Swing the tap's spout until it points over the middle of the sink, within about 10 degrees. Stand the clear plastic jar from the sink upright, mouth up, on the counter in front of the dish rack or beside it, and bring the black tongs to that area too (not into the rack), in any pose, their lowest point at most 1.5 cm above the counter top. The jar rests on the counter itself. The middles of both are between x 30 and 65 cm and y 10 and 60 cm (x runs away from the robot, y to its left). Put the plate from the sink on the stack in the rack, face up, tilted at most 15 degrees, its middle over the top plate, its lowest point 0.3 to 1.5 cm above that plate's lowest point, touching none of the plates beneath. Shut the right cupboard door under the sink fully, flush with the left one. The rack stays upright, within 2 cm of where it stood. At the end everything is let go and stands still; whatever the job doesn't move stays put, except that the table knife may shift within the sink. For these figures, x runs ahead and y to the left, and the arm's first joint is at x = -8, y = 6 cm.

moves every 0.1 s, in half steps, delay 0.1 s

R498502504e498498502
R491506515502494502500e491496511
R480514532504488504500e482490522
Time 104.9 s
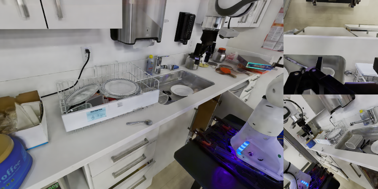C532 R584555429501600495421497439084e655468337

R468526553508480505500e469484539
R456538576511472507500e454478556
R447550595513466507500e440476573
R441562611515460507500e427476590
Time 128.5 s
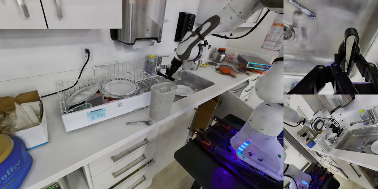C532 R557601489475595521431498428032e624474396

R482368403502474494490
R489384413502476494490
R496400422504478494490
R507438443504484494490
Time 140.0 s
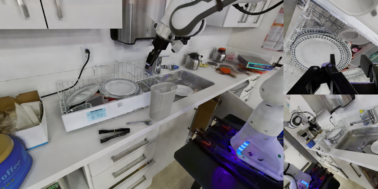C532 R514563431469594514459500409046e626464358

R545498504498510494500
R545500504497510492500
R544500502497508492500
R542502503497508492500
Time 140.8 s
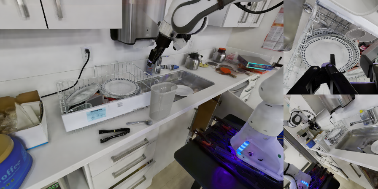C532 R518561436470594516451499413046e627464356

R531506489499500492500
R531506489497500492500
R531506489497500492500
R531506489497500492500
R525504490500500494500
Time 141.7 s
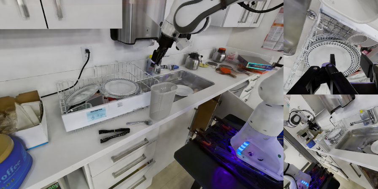C532 R523562435474595516450501413046e628464353

R496502500
R496500500
R494500500
R494500500
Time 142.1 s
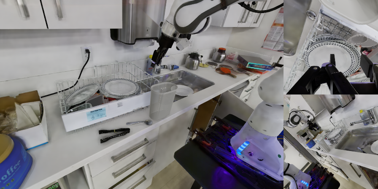C532 R523562435474595516450501413046e628464353

R496500500
R496500500
R496500500
R496500502
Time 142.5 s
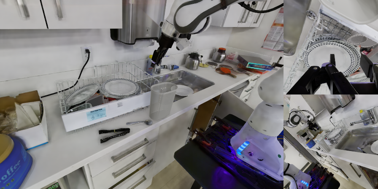C532 R523562435474595515450500413046e628464353

R496502504e497500508
R499506510500500498500e495500514
R500512522500502496500e492500527
R505520536499504492500e487500543
R508528554501504488500e481502562
R512538569501508484500e476504578
R513546583501510482500e472508595
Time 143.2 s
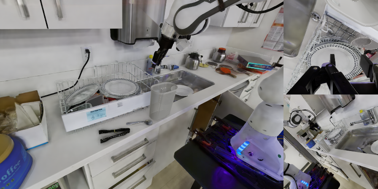C532 R525565440478596517450504413046e626464358

R518556595500512480500e469512609
R523566607500514478500e465520619
R527578616502516476500e462528627
R534590624506516471500e461536634
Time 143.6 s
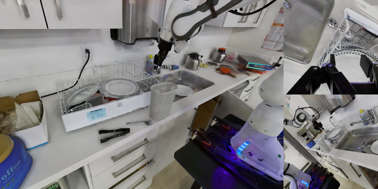C532 R530571452488597519447510416046e624465369

R541598633508518471500e461546638
R550606642512518471500e463556641
R558616648514520471500e465566641
R569624653518520470500e467576641
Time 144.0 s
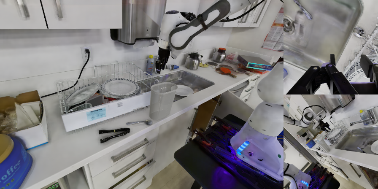C532 R540585471504597524444523420046e620470386

R576632652520518470500e469586637
R582636652522516470500e471594633
R588640647524516470500e472602625
R590640643528514470500e473610617
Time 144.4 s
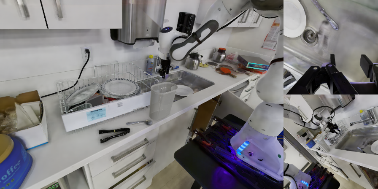C532 R555602492522592532443539427046e617481403

R591640637530512472500e477614608
R591638627532508473500e480618598
R588634617532504473500e483618588
R585628608530502476500e484618578
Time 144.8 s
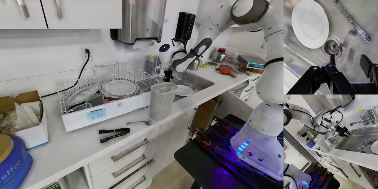C532 R572622511537583542448556436046e616494418

R578622596530500477500e485614567
R569612587529498482500e487610557
R560602575529496484500e490602549
R549592564525494486500e489594539
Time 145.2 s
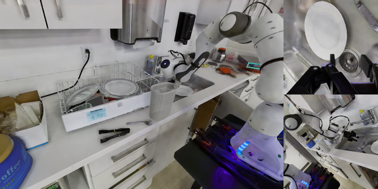C532 R587638524547572552455570444046e616509428

R540580553523492488500e490584531
R530568544521492490500e490572525
R519554535517494493500e489558517
R506538524514494495500e489544511
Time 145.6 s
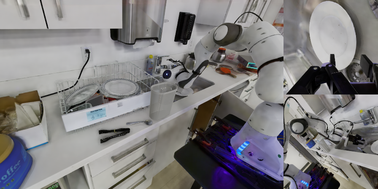C532 R596649530550564559462577449046e616519432

R495524516510496497500e489530507
R489516511508496499500
R489512509508496501500
R489510507508496499500
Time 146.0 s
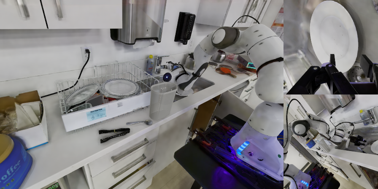C532 R597651532551562561463579451046e616522433

R488512503506496500500
R490512501
R492510501
R496504502
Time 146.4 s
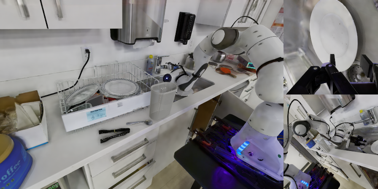C532 R596653533549561562463580452046e616523434

hold
R500496502
R502496502
hold
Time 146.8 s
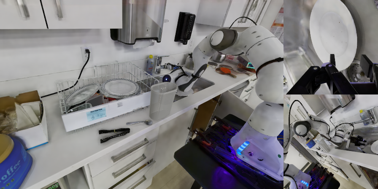C532 R596653533549560563464580453046e615524434

hold
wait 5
R496520506498508502500
R495542516498516502500
R492562525498522502500
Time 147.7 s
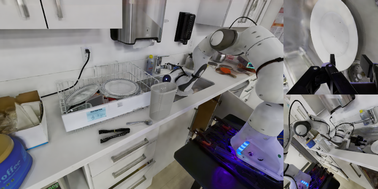C532 R596653534550560563463580453046e614525434

R486580531496526502500
R486588531494524502500
R490588531494522500500
R505570534494514500500
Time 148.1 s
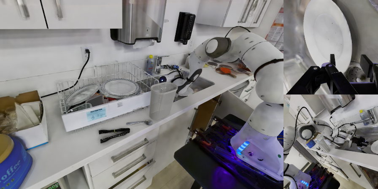C532 R595663537556560557456580458046e612537435

R517552535496510500500
R527532536496506500500
R535518537494504500500
R539510539494504500500
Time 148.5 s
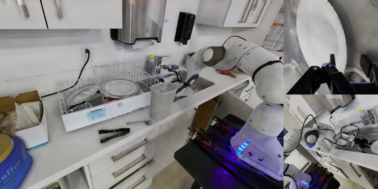C532 R598668542558560555456580460046e612547436

R539510539494502500500
R537512537494502502500
R535516535494500504500
R524518524494500504500
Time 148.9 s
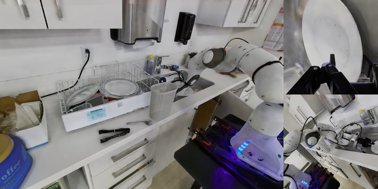C532 R603667546560559554456581461046e614549436

R515518517494500504500
R505516510494498504500
R500516506494498504500
R498514504494498502460
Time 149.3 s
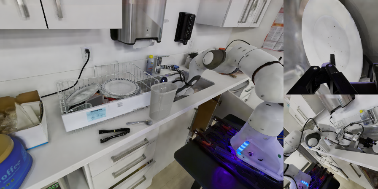C532 R605667548560559554456581461046e615551436

R500514504494498502460
R500512502494500502460
R502508504496500502466
R502502504498500502475
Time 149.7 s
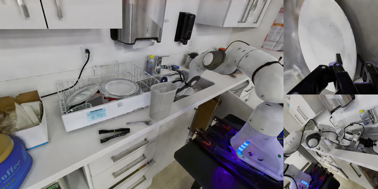C532 R605669548559561553455579459021e616552436

R502498502498500500484
R502476498500500500491
R501458490500500500491
R510424469502500498492
